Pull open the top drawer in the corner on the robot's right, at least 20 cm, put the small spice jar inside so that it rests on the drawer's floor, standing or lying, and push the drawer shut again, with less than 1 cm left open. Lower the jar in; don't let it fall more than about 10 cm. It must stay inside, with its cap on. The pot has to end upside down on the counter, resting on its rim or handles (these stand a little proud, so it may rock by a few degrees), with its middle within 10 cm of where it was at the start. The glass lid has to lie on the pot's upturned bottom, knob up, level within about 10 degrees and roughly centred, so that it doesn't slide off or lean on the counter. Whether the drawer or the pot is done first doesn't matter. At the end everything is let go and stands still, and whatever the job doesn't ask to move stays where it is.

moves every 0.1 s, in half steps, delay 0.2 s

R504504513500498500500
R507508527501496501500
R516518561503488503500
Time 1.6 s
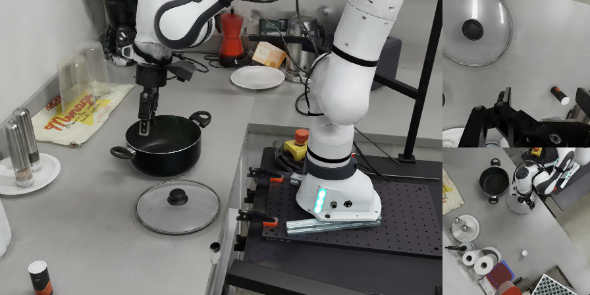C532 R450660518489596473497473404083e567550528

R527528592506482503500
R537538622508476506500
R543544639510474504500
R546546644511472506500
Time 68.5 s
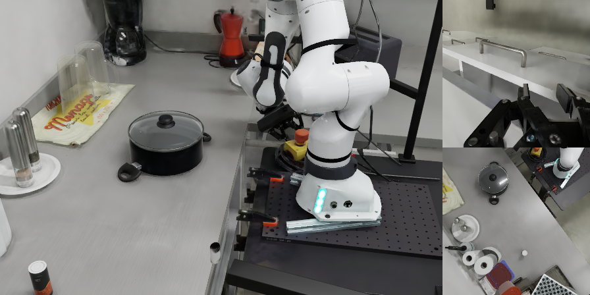C532 R564739643557582499418556509039e548583589

R458492545520512531500
R472514554517510528500
R482530550516508521500
R486542551514506517500
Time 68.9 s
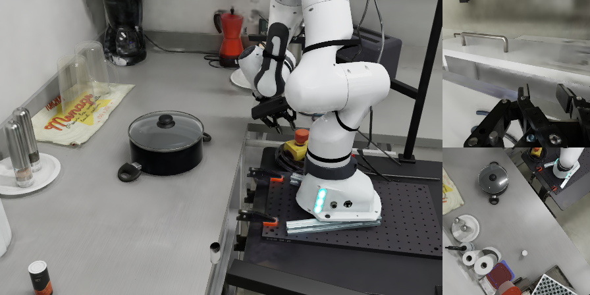C532 R556734649544590506411543517039e551578586

R486550537513506510500
R486554525511504508500
R487552518511504506500
R487550516510504504500
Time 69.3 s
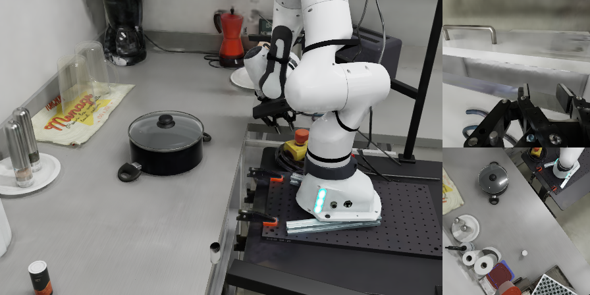C532 R556738654539592510409536520039e552582589

R487542513511504503500
R484536513511502503500
R484526504507502504500
R483516497504504504500
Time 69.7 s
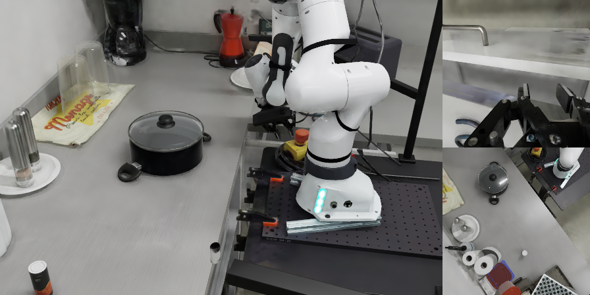C532 R556744655539591512409535521039e550586592

R479508473499504507500
R473502453494504508500
R469502429489504511500
R464498411486504511500
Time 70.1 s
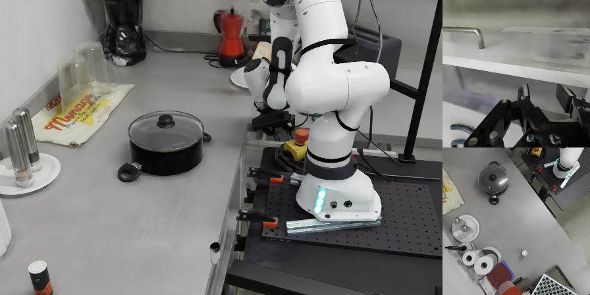C532 R555747654539591512409536521039e548588593

R460498390479504513500
R456498371476504513500
R454496364475504514500
R457494361475504511500
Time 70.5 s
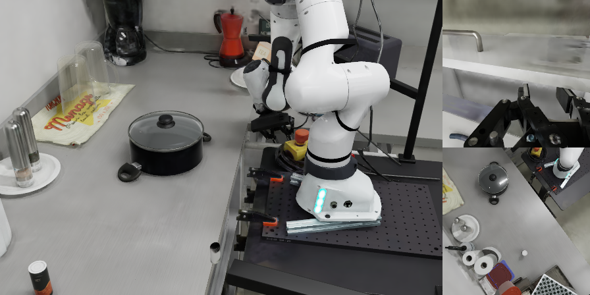C532 R553748648537592509408535519039e549587592

R460492367475504511500
R464488374476504510500
R473486397482506507500
R480484418486506506500
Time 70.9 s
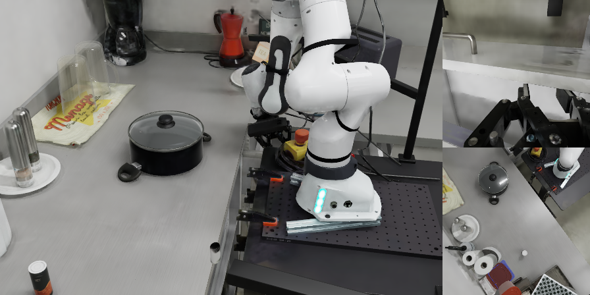C532 R548749634533594499407533516039e551585591

R487482445490506504500
R491480463494506503500
R494480475497506503500
R496480479497504503500
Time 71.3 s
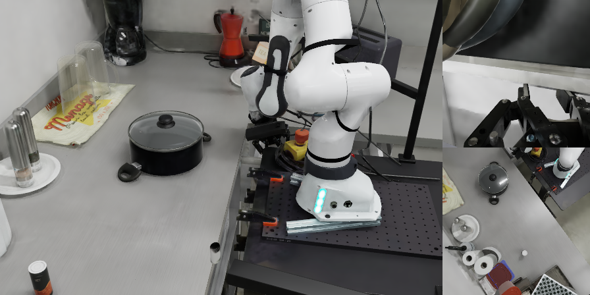C532 R546750624531595493406532514039e551583590

R496468484497504503500
R494456489497506503500
R487424501499504504500
R482396516500504506500
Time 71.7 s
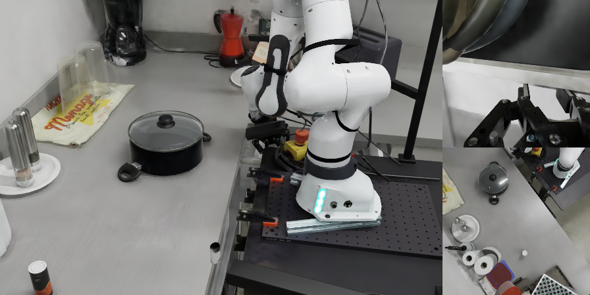C532 R546749624530595493406531514039e552582589

R473366530504504510500
R470348538507502513500
R472354534509502514500
R477368526507502513500
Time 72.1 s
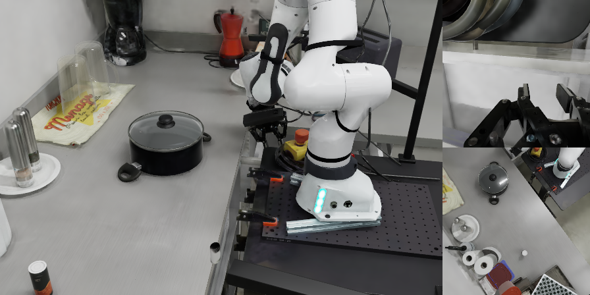C532 R542737628527596493405528515039e555575583

R486410509506502508500
R494448497
R499478490
R500492489
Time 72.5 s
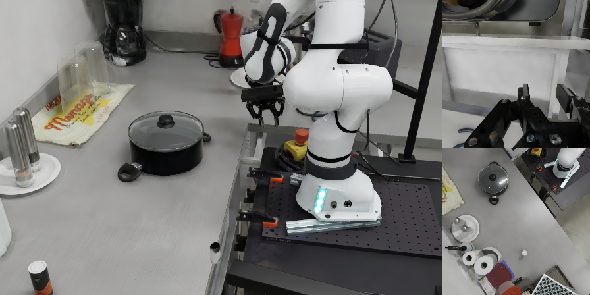C532 R538720634521598497404522516039e559565573

R499494493
R497492497
R497492500
R499494501
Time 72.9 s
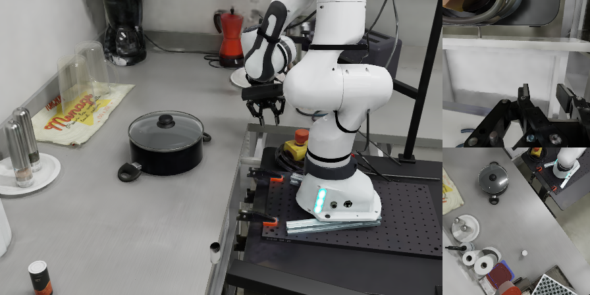C532 R538719632521598496404521516039e559563571

R499496501
hold
hold
hold
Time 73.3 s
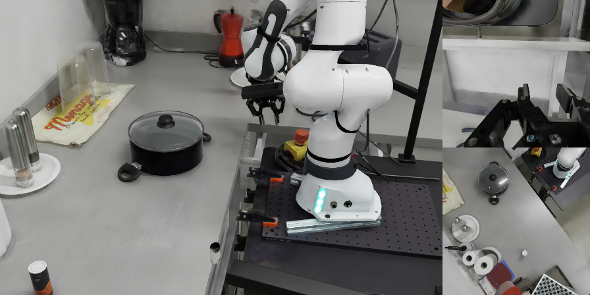C532 R538717632520598497404521517039e559563570

hold
R487496493499498501536
R477488483499496501536
R456476468497490500533
R443466455497486500524
